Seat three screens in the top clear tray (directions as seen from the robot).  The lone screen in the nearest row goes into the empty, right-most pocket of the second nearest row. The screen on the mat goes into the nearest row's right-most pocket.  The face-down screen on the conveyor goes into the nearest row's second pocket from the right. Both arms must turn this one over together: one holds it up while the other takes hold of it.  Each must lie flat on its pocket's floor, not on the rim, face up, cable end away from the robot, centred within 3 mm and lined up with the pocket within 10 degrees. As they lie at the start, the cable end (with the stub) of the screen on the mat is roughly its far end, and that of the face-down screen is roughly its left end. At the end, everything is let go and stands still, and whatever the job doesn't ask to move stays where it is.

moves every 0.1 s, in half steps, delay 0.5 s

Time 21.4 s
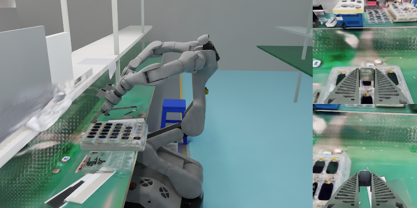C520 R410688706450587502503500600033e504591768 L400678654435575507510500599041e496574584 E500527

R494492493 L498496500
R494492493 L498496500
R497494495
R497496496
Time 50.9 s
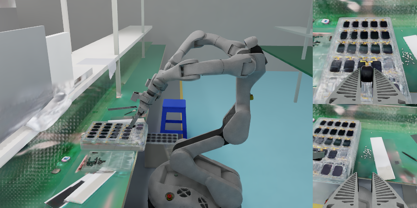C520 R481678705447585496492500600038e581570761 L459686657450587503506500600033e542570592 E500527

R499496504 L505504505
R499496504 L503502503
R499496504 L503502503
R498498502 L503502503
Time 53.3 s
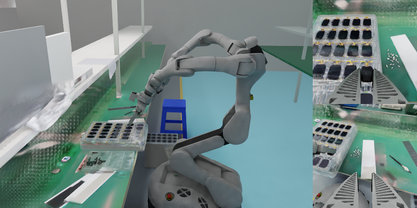C520 R483674725444582488480501598038e596570776 L456693676451587503506500600033e541571616 E500527

L498502498
L498500498
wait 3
L498500498498500500514
L500500500498502500507
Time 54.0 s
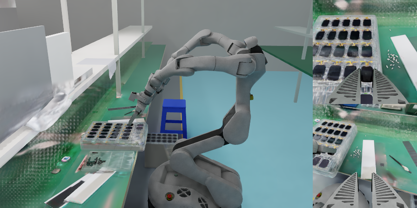C520 R483674725444582488480500598038e596570776 L455693676451587503506500600033e541570617 E500527

L500500500
hold
hold
hold
hold
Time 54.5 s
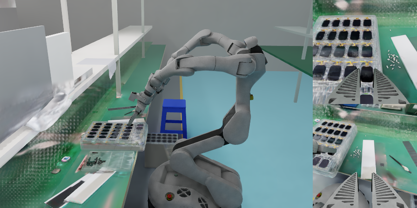C520 R483674725444582488480500598038e596570776 L455693675451587503506500600039e541570618 E500527

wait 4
L498494500
L498484500
L508462500
L516446499
L529428500
L538418498
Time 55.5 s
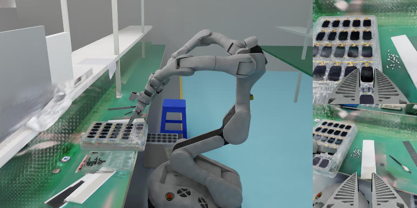C520 R483674725444582488480500598038e596570776 L455693675450587503507501600040e541570617 E500527

L533432501
L520448500
L510474500
L500488502e505484503
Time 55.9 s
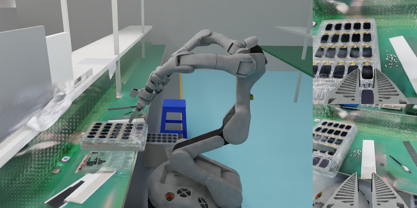C520 R483674725444582488480500598038e596570776 L457687675451587503508502600040e541566615 E500527

Le502490508
L497496505
L498498502
hold
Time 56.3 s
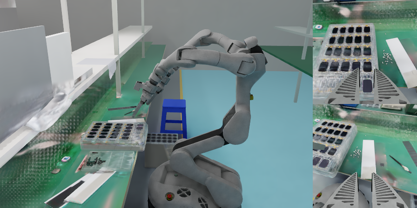C520 R483674725444582488480500598038e596570776 L464675674451587503508501600040e543557609 E500527

hold
hold
hold
hold
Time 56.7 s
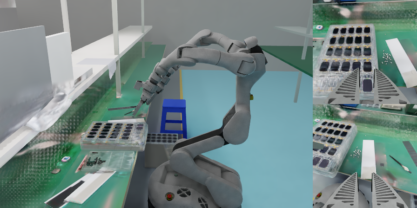C520 R483674725444582488480500598038e596570776 L464674674450587503508501600040e544555609 E500527

hold
hold
hold
hold
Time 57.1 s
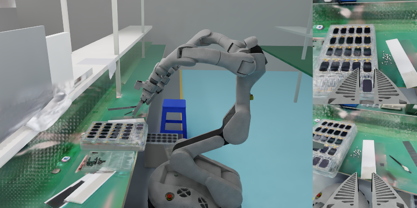C520 R483674725444582488480500598038e596570776 L464674674450587503507501600040e544555609 E500527

hold
hold
hold
hold
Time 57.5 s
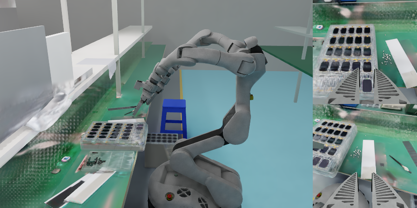C520 R483674725444582488480500598038e596570776 L464674675450587503507501600040e544555609 E500527

hold
hold
hold
hold
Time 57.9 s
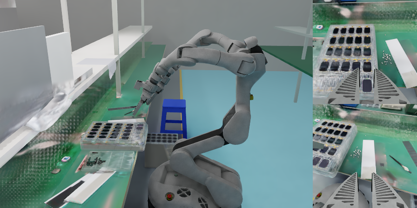C520 R483674725444582488480500598038e596570776 L464673675450587503507501600040e544555609 E500527

done
